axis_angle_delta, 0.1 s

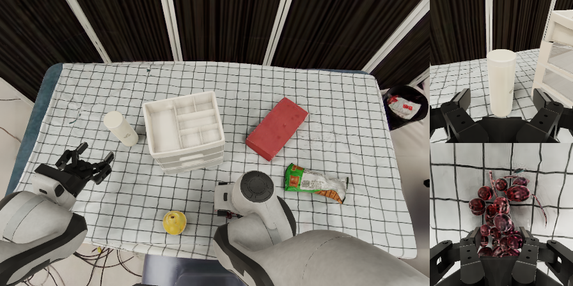R 382 -79 32, -1 1 -100, 100 5 -1, 50. L 500 373 158, 91 -25 -33, -26 -96 1, 85. Camera 281 -10 861, 36 4 -93, 9 -100 -1

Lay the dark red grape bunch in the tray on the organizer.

right position: -0.1 -0.2 8.1; rotation: -0.33 -0.24 0.91 1.7; gripper: 1.1
left position: 0.0 0.0 0.0; gripper: 8.5
